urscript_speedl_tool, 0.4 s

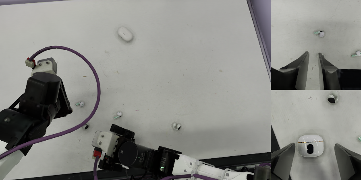R -82 721 13, -78 57 24, 29 0 96, 70. L -217 637 143, -8 83 55, 97 -5 22, 16. Camera 771, 0 96 27, 100 0 0

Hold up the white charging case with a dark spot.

speedl(in_tool([-0.025, -0.018, 0.009, 0.06, 0.00, -0.04]), a=5) # right
rq_move(47) # right
speedl(in_tool([0.000, 0.000, 0.000, 0.00, 0.00, 0.00]), a=5) # left
rq_move(208) # left
